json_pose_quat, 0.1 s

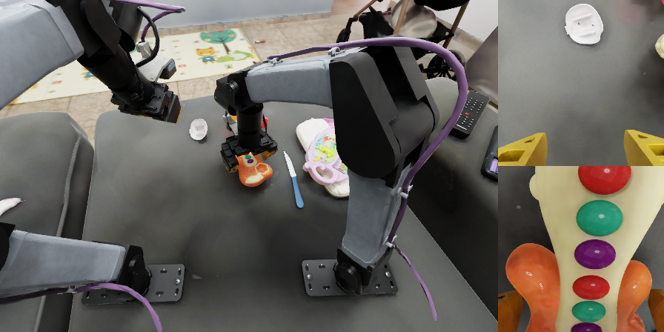R 287 -19 49, -3 -2 -100, 42 -91 1, 84. L 306 181 202, 36 -10 -93, -28 -96 0, 48. Camera -63 6 529, 57 -4 -82, -3 -100 3
{"right": {"position": [0.287, -0.019, 0.049], "rotation": [0.007, 0.977, 0.214, -0.015], "gripper": 0.084}, "left": {"position": [0.306, 0.181, 0.202], "rotation": [0.024, 0.972, -0.137, 0.191], "gripper": 0.048}}

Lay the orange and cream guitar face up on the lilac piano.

{"right": {"position": [0.291, -0.053, 0.097], "rotation": [-0.005, 0.975, 0.220, 0.011], "gripper": 0.043}, "left": {"position": [0.329, 0.173, 0.182], "rotation": [0.043, 0.968, -0.193, 0.156], "gripper": 0.049}}
